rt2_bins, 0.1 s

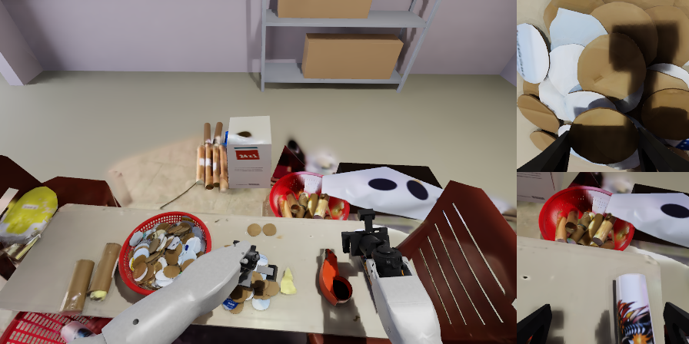R 587 -271 140, 77 -5 -63, 4 -99 13, 89. L 491 107 52, 18 6 -98, -97 19 -17, 52. Base. Camera 158 60 880, 69 0 -73, 0 -100 1

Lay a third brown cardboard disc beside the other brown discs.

0 128 128 128 128 128 128 2 128 128 128 128 129 127 124 128 128 128
